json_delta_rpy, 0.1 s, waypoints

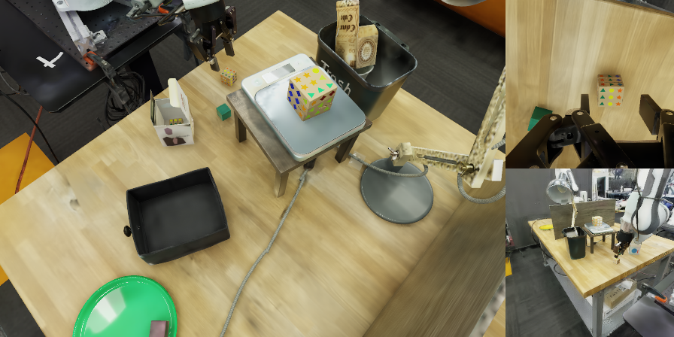R 420 66 66, 21 2 -98, -13 99 -1, 53. Camera 852 -312 618, -30 34 -89, 75 66 0

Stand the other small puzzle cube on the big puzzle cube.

{"arm": {"position": {"x": 9.7, "y": 2.4, "z": -36.1}, "rotation": {"roll": 0.5, "pitch": 0.1, "yaw": -0.1}}}
